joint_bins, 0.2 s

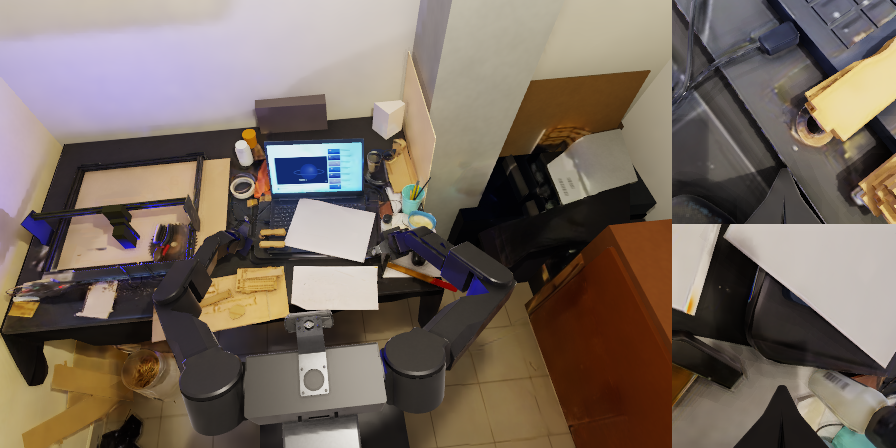R joints -56 46 75 -79 -1 45 17, 510 -254 70, 41 24 -88, 85 24 46, 0. L joints 56 -28 -77 39 60 -26 -27, 608 230 17, 44 -37 -82, -65 -76 0, 0. Camera -161 -49 1335, 52 -3 -85, -9 -100 -3

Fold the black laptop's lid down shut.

126 125 131 141 136 126 116 0 130 133 128 115 127 120 131 0
